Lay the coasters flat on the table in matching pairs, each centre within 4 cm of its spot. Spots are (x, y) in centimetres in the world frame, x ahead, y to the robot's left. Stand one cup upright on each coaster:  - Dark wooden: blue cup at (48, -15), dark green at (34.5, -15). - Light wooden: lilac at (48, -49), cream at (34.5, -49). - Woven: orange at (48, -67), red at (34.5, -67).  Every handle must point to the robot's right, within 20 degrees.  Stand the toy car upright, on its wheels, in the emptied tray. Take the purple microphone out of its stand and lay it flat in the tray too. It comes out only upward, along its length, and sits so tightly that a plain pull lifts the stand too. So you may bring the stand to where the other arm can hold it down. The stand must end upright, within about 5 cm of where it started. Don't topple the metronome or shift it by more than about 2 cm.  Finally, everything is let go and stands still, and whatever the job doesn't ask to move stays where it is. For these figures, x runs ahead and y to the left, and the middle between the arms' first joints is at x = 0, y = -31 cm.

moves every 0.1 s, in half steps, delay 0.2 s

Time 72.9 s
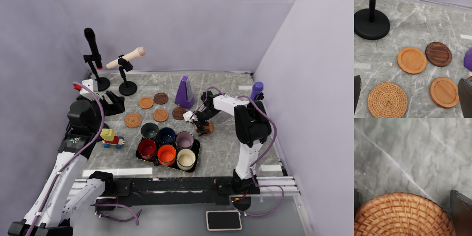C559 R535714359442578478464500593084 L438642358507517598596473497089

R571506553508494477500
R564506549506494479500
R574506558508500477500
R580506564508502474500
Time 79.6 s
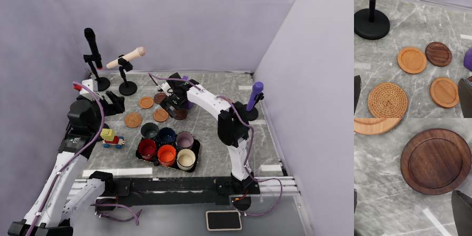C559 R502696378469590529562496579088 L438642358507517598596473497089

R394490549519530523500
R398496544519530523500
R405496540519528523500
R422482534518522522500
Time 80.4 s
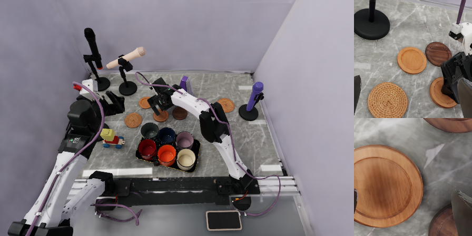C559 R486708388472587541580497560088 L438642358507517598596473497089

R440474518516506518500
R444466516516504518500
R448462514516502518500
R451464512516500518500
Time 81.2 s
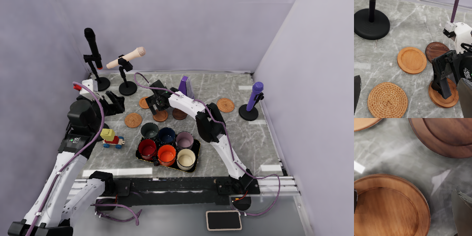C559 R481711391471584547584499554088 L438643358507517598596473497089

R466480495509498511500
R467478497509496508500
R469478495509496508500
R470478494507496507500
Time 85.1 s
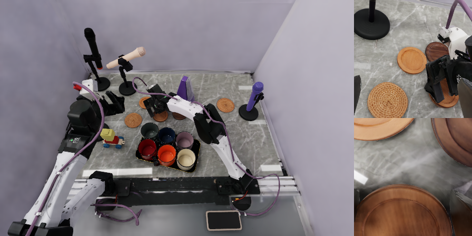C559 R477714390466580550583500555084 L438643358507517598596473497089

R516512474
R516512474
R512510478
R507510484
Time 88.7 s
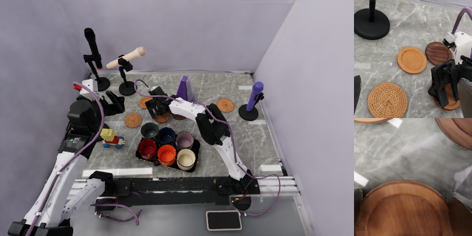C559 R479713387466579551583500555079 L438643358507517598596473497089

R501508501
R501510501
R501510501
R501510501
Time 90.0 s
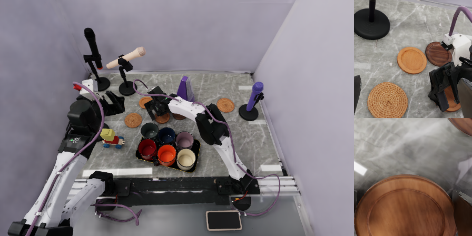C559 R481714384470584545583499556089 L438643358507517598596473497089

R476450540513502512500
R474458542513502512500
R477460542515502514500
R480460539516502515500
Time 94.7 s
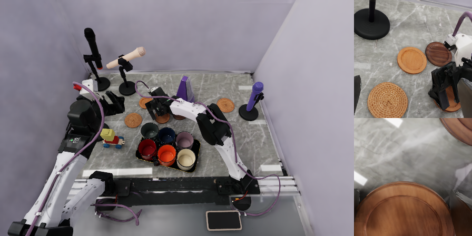C559 R480714385465579551582500557084 L438643358507517598596473497089

R508514483496502496500
R507514484494502495500
R508514486494502495500
R508514486494502495500
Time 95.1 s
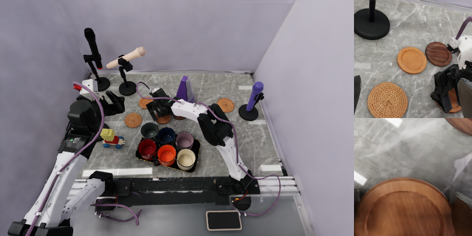C559 R481714384465579551582500557084 L438643358507517598596473497089

R507514484494502495500
R508514486494502495500
R508514488494504495500
R511514491494504495500
R511514491494504495500
R507512493496502496486
R505512494496502496486
R504512496496500496487
R503512494496500496489
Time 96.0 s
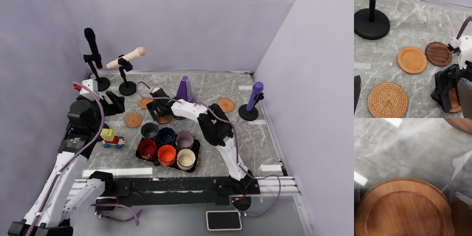C559 R481714384466579551583500555082 L438643358507517598596473497089

R503512494496498496490
R503512494496498496490
R501512496
R503512494496498496490
R503512494496498496490
R503512494496498496490
R501506496
R501498496497498497490
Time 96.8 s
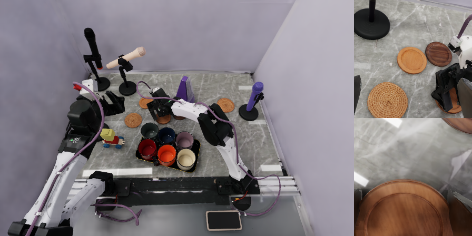C559 R482713384466579551584500555080 L438643358507517598596473497089

R500484497500498500490
R499470499504498504494
R497436500509496508494
R497402500515496514494
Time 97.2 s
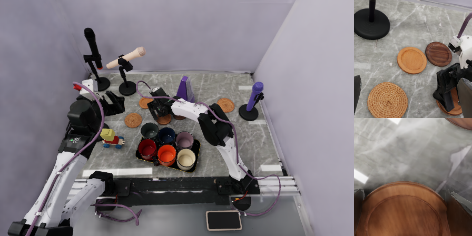C559 R482713384467580550584500554076 L438643358507517598596473497089

R497388503516498515500
R493372513519500518500
R506368517519506518500
R526376516518510516500
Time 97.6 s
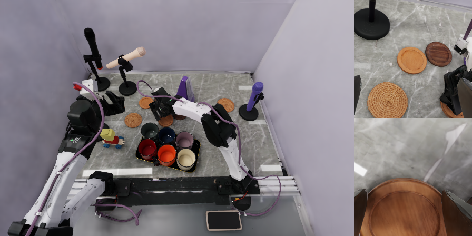C559 R485707381468581549584500555070 L438643358507517598596473497089

R500500500500500500500
R500500500
R493516507
R492498514
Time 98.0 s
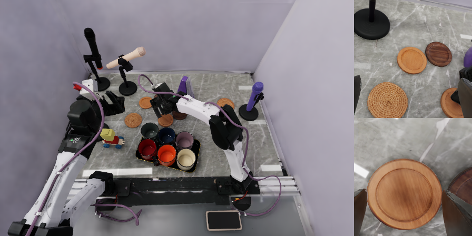C559 R488702378469582548584500554070 L438643358507517598596473497089

R481480520510500510500
R477476525512500511500
R477476525512500511500
R474440542508492515515
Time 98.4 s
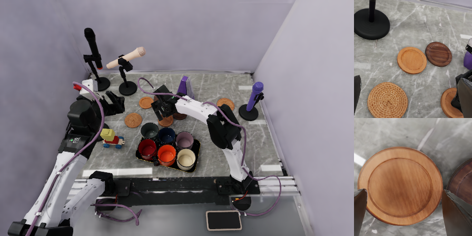C559 R490705376472585545584499554070 L438643358507517598596473497089

R471404558502484516515
R471396558499480516512
R486422542492478509500
R500480506484480499500
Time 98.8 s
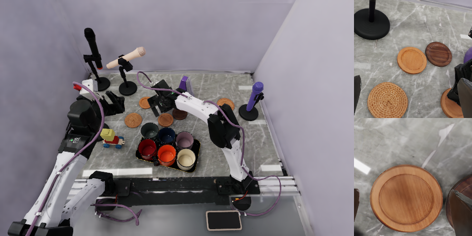C559 R483691385462579549582504557085 L438643358507517598596473497089

R500518486481480494500
R497534480483484492500
R494526486486486495500
R486520492490486496500
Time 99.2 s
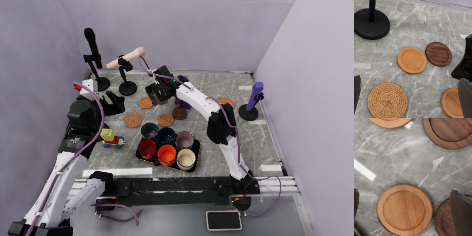C559 R482687387458580543578506563085 L438643358507517598596473497089

R483522492493484496500
R481548485493478490500
R484570479492474485500
R485574478492474485500
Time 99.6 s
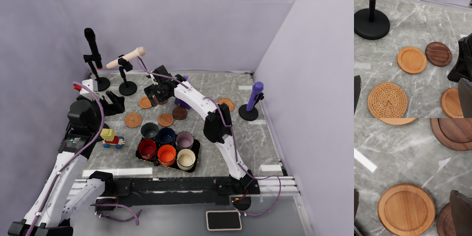C559 R480689388457581539574507566085 L438643358507517598596473497089

R488568475494474486500
R488552475495478490500
R489538476498480493500
R492540479497484492500
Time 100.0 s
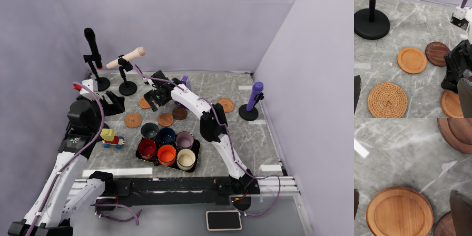C559 R480698387460585534568504573085 L438643358507517598596473497089

R494544480496486493500
R492542482497486494500
R492542482497488494500
R492542482497488494500
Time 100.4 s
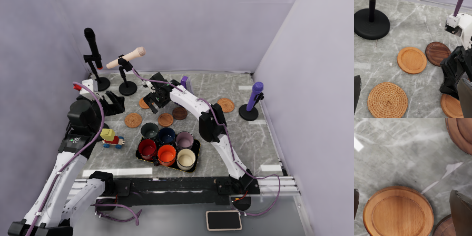C559 R480701386461586532565502576085 L438643358507517598596473497089

R490540482497488494500
R490536485497490497500
R491534486497492497500
R493530488497492497500
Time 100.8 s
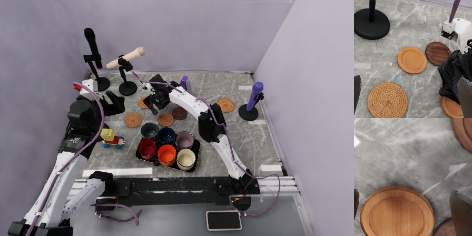C559 R480703385461587530563501578085 L438643358507517598596473497089

R493526488496494499500
R493524488496494499500
R493524488496494499500
R494522489497494500500
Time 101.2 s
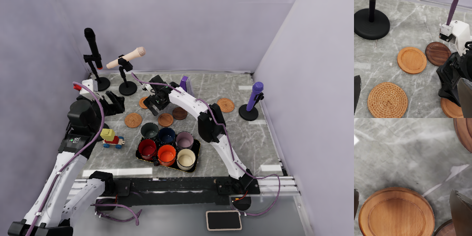C559 R480704384461587530562500578085 L438643358507517598596473497089

R495516490
R497508494
R496496502
R497492503
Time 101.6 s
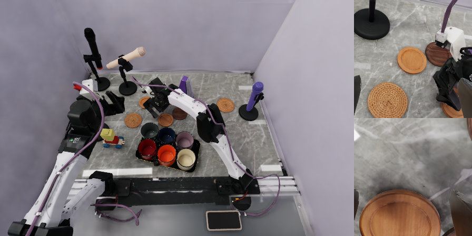C559 R479708382462588527560502580085 L438643358507517598596473497089

R500494503
R500494503
R501494501
R501494501
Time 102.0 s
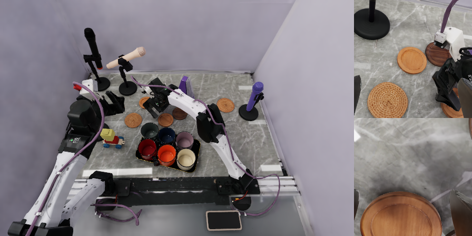C559 R479708383461588527560502580085 L438643358507517598596473497089

R501494501
R501494501
R501494501
R501494501
R501494501
R501494501
R500494500
R500496500
R500496500
R501496501
R501496501
R507506490498502493500
R511516480495502487500
R512520481495502487500
R509524481494502489500
R509528487497502492500
R511534488497502492500
R514538488497502492500
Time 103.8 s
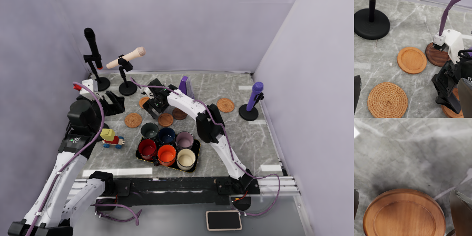C559 R479708381462589527559501580085 L438643358507517598596473497089

R511534491497502494500
R510526493
R510520493
R515514490
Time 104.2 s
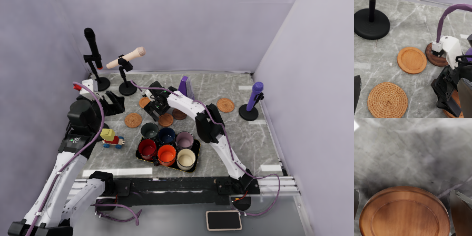C559 R481713379465591524560501580085 L438643358507517598596473497089

R517502491
R518502490
R519502488
R522502488
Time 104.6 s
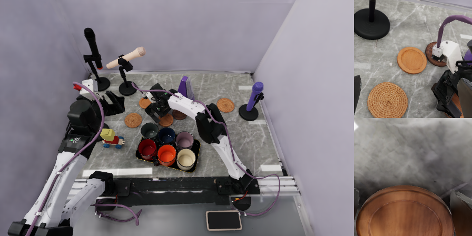C559 R482714378465590525559501580085 L438643358507517598596473497089

R525502485
R525502485
R521502489
R517502494
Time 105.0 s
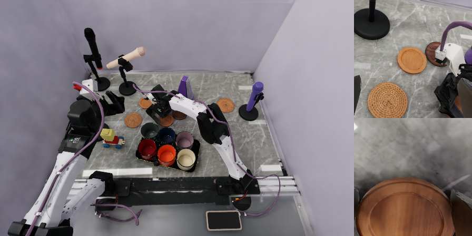C559 R484714377465590526559500581085 L438643358507517598596473497089

R514502494
R512502493
R512502493
R514502494
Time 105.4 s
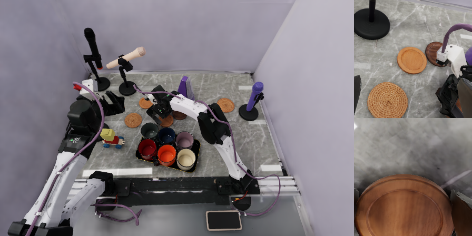C559 R484714376464590526559500581085 L438643358507517598596473497089

R513502495
R507502496
R506502497
R504502496
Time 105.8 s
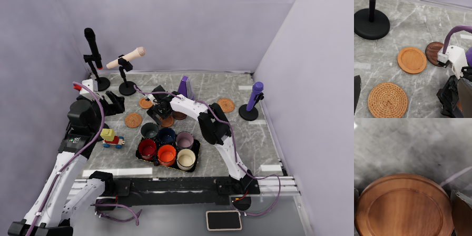C559 R484714376465590526559500581085 L438643358507517598596473497089

R504502496
R504502496
R504500496
R504500496
R503502497
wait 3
